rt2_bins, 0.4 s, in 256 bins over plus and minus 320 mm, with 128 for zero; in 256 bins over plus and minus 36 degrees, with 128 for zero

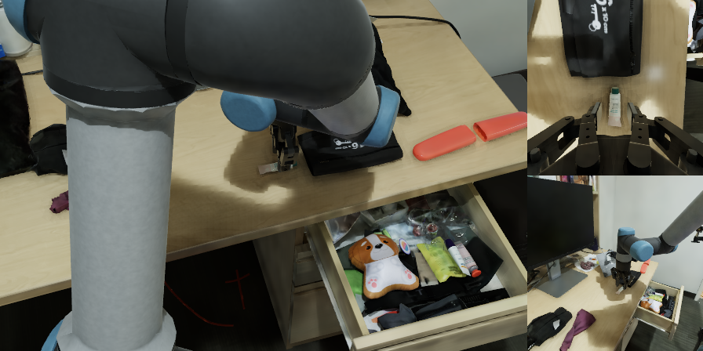R 473 -210 38, 0 0 -100, -99 11 0, 36. Camera -194 32 851, 60 -19 -78, -30 -95 0

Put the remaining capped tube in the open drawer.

0 128 128 126 128 128 128 146
